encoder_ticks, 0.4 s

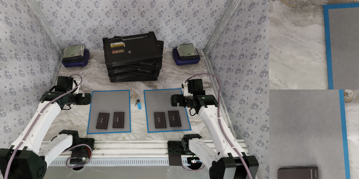R joints 5 56 42 -49 1 4, 233 -285 127, 45 2 -89, 3 -100 -1, 92. L joints -4 55 42 -49 -1 -3, 230 298 126, 45 1 -89, 2 -100 0, 93. Camera -121 -32 853, 50 2 -87, 3 -100 -1
2109,2681,2527,1490,2057,2091,92,2004,2677,2521,1487,2035,2015,93

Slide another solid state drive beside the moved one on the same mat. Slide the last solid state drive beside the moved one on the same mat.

2109,2681,2527,1490,2057,2091,93,2004,2679,2525,1487,2035,2015,93
